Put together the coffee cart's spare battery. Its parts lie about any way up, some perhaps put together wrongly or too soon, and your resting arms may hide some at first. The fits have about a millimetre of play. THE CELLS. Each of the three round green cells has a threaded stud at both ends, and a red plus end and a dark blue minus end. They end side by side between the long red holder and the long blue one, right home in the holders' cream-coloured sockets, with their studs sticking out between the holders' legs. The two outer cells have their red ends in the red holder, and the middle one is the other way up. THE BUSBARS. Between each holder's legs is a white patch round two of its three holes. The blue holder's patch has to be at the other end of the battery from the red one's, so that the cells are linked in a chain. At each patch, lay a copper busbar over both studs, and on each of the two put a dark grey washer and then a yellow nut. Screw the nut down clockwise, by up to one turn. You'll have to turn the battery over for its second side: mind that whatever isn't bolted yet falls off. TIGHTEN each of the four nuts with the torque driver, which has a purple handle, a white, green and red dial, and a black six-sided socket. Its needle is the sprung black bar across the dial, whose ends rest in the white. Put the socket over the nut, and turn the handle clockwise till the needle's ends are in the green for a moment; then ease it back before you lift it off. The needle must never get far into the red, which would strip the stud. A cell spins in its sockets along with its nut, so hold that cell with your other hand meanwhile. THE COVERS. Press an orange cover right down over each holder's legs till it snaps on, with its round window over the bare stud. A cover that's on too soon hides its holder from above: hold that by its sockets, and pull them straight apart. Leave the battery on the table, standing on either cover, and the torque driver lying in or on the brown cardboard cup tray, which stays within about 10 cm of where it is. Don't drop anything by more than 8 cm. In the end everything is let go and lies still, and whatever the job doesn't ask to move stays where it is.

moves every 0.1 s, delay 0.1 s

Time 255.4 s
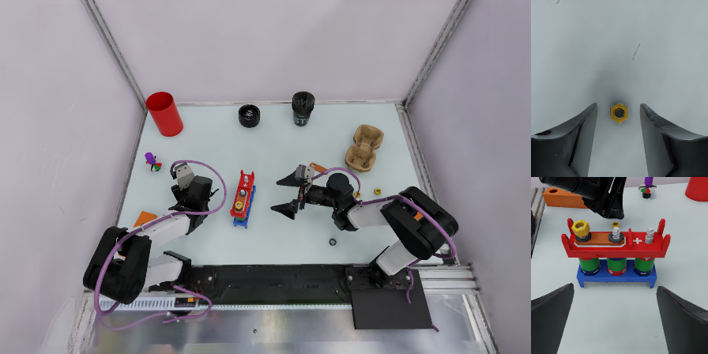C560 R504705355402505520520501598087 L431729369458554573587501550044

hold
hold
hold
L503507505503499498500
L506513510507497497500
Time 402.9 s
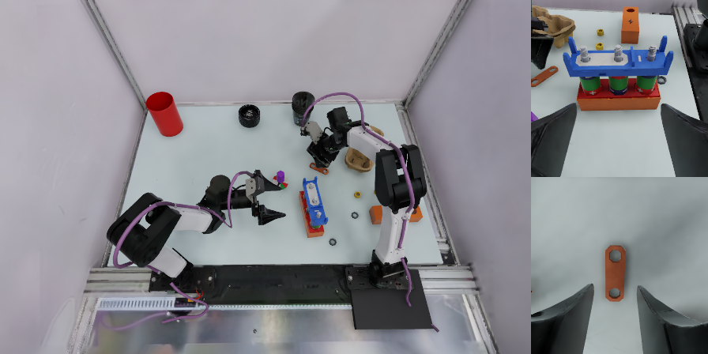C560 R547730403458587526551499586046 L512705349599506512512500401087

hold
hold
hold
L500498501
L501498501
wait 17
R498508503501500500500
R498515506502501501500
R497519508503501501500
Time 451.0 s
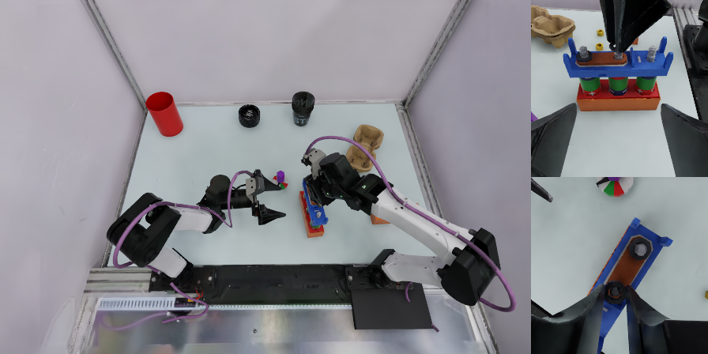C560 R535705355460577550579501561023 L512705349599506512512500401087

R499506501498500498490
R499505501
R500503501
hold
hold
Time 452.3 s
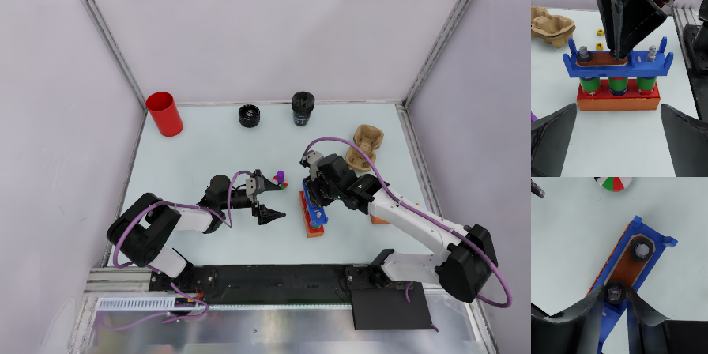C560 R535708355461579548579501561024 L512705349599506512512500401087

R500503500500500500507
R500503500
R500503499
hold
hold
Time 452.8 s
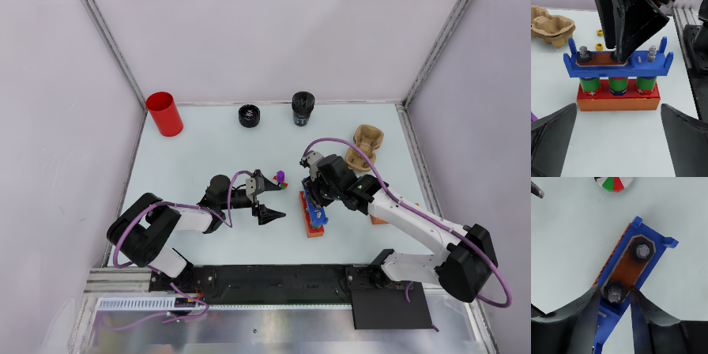C560 R535709355461578548579501561032 L512705349599506512512500401087

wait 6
R501497498
R503494497499500499500
R505489495498500498500
R507485492496500497500
R505473494497500497500
R503463496
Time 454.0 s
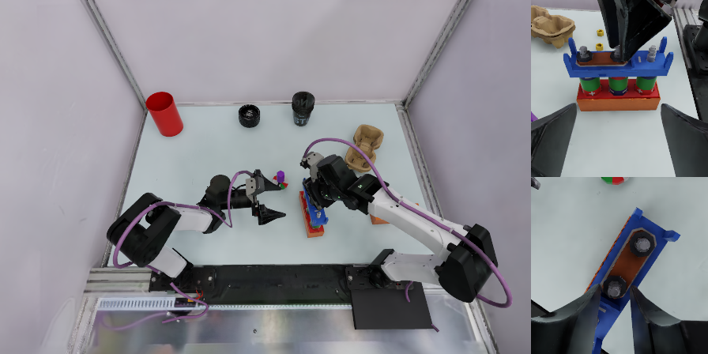C560 R536708354463580546579501561032 L512705349599506512512500401087

R505460494498500498500
R510464489495500496500
R512454488494501495500
R513442488494502495500
R515427511502512499508
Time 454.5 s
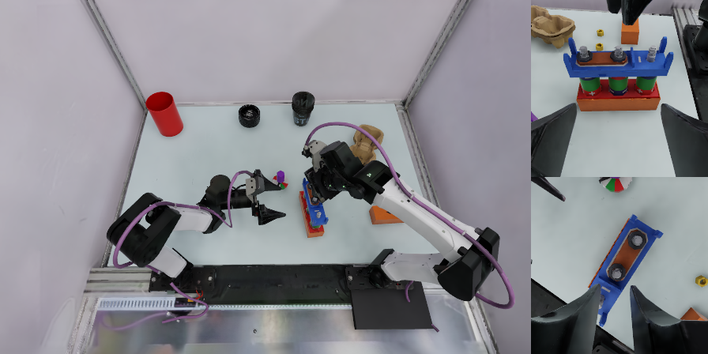C560 R536695354463581546579501561032 L512705349599506512512500401087

R519421530508521503508
R534445549512532505509
R544468559514538507500
R552509549511538505505
R550533541511535504500
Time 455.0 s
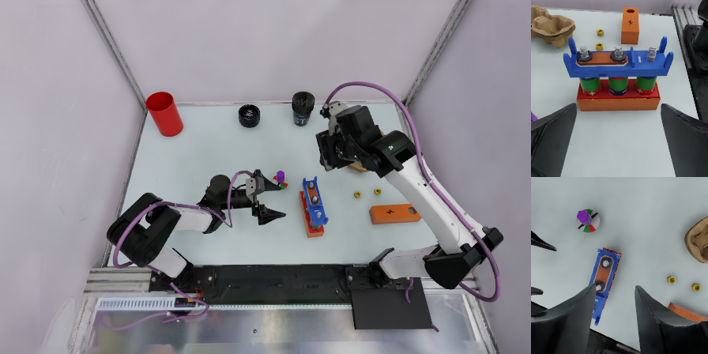C560 R544671369474572564593500537042 L512705349599506512512500401087

R548550528510531503500
R547546524513530504500
R546537524517529506500
R546534524519529506500
R546536522519528505500
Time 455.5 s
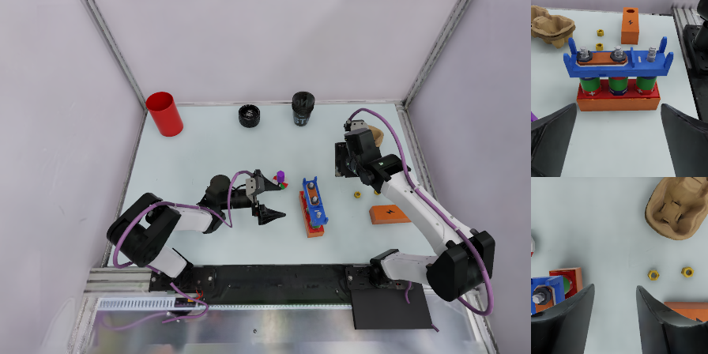C560 R561696375498572569600498505044 L512705349599506512512500401087

R545538520519527505500
R540541513515523503500
R536542508512520502500
R528537502507515500500
R523535497502512499500
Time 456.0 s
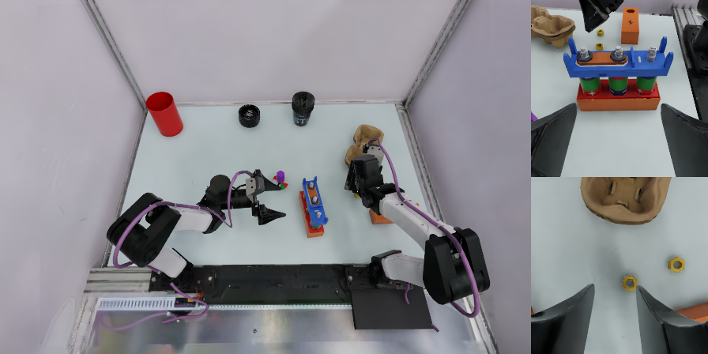C560 R577720375518567573597500477044 L512705349599506512512500401087

R515518500502508499500
R509503504504506500500
R506493507505505500500
R505492506505505500500
R506494504503504499500
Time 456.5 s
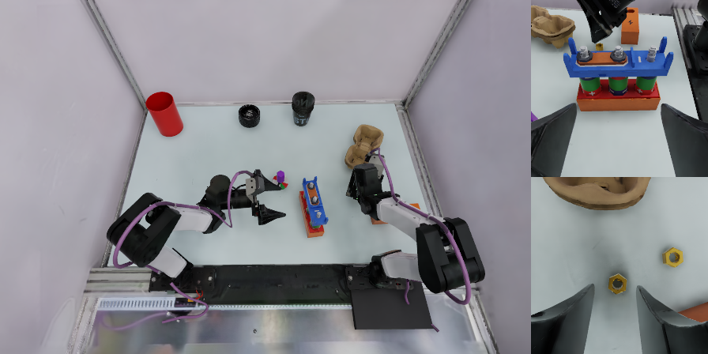C560 R582730373523567570595499470044 L512705349599506512512500401087

R506494503503504499500
R505495503502503499500
R504496502502502500500
R502497502
R500497501
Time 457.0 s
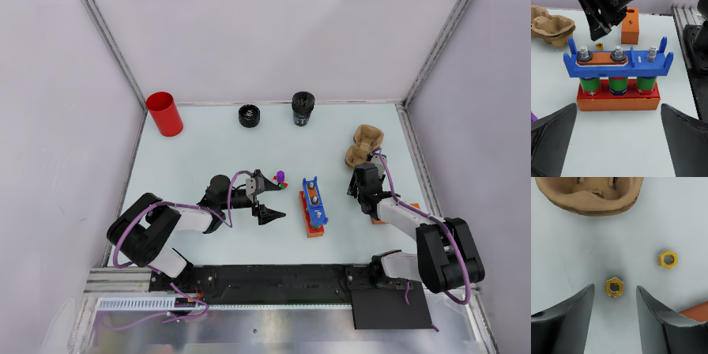C560 R583730374525566571594499467044 L512705349599506512512500401087

R499498501
R499498500
R499498500
R499498500
hold
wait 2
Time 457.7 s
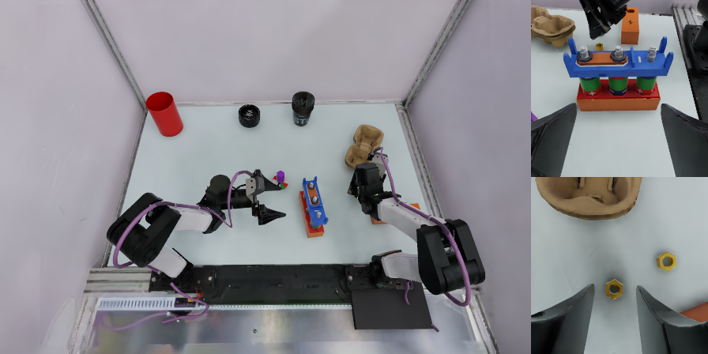C560 R583729374526565572594500466044 L512705349599506512512500401087

hold
R496508506503499500500
R494513510506499501500
R494515510506499501500
R497517505502499500500
R497513502501499500500
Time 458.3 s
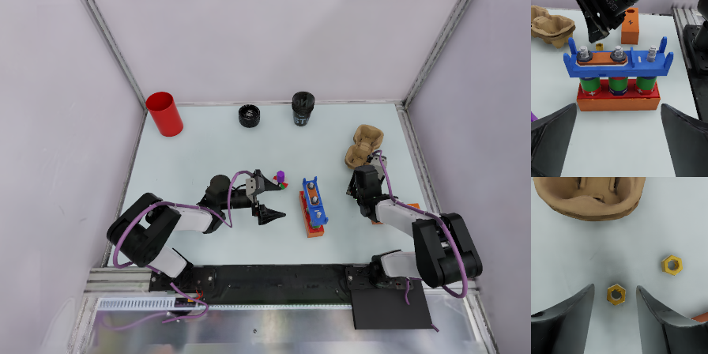C560 R583732376525563574594502466044 L512705349599506512512500401087

R498512500499499500500
R499515496
R499516495496499499500
R499516494496499499500
R499516494496499499500
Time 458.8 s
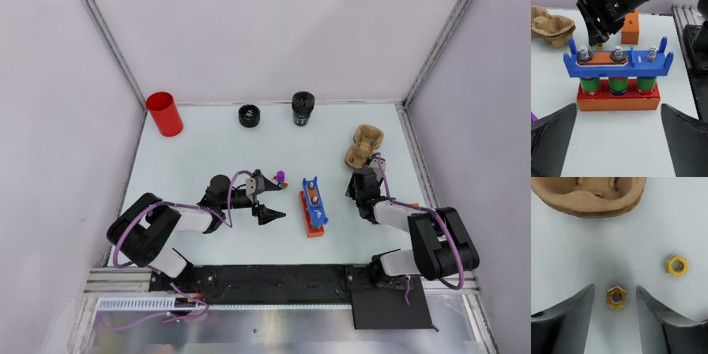C560 R583735376525562574594502466044 L512705349599506512512500401087

R499516494496499499500
R499514495496499499500
R499511496497500499500
R499508497
R499507497
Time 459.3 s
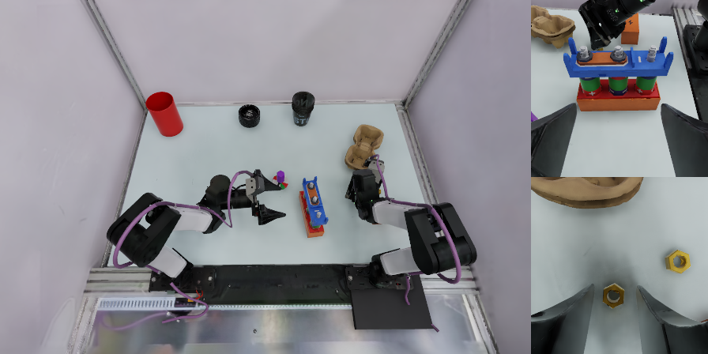C560 R583738375526564573594501466044 L512705349599506512512500401087

R499507497
R499507497
R499507497
R499505497
R499502499
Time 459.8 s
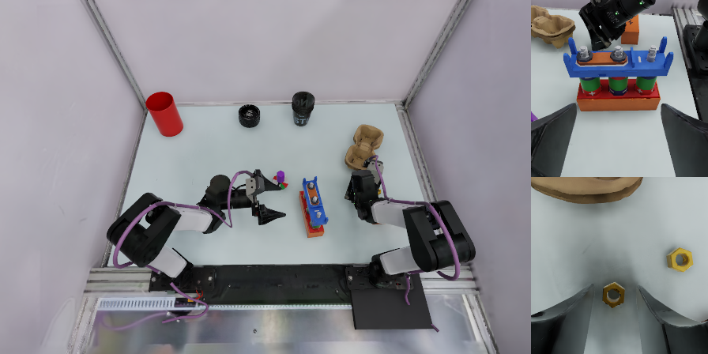C560 R583739374526565572594500466044 L512705349599506512512500401087

hold
hold
R500499500500500500465
R500499500500499500465
R500499500500499500475
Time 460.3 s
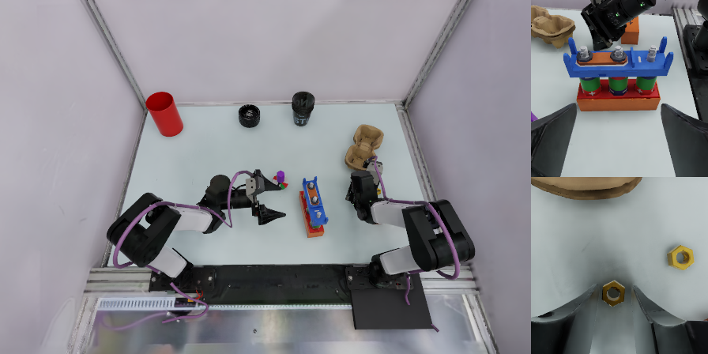C560 R583740374526565572594499466028 L512705349599506512512500401087

R500499500500499500488
R500499500500499500488
R500500500500499500488
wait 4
R500497498498499500490
R500495495496499500490
R500491494496499499490
R501487494496500499490
R501481498
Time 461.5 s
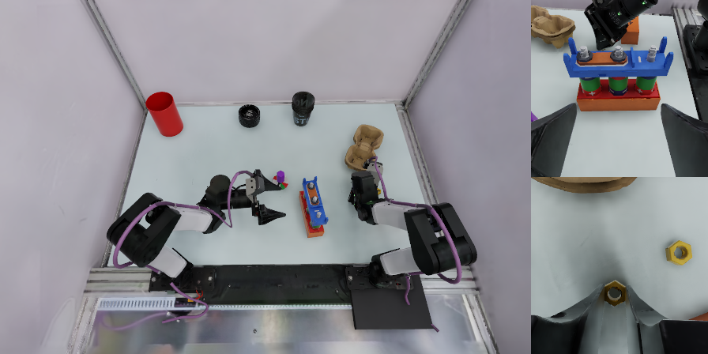C560 R583739373525566571594499467022 L512705349599506512512500401087

R500476501
R501477497495500499490
R503480489491500498490
R503466487490500498490
R502450487491498498490
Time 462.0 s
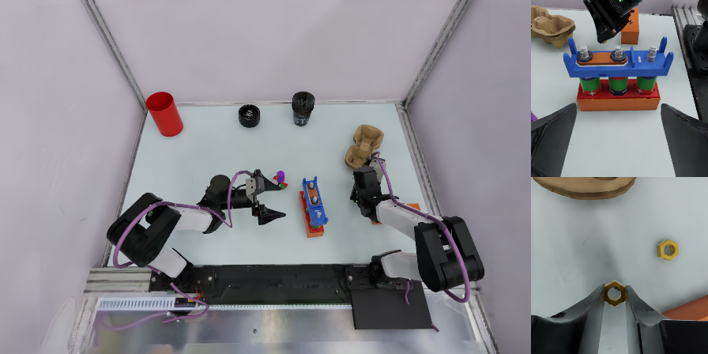C560 R583733371526569568594497467022 L512705349599506512512500401087

R491429494495491499490
R482419498498484500490
R466422495498473501490
R453428492498464501490
R437442491501454501490
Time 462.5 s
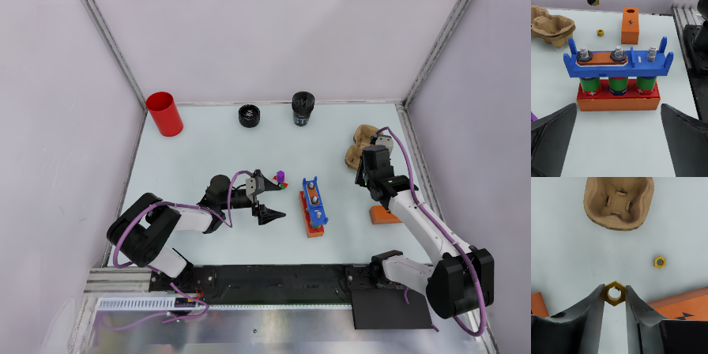C560 R579707373518566573597499477022 L512705349599506512512500401087

R427452492504448501490
R422473488504444500490
R421486486504442500490
R426496487503446500490
R430499491503451500490
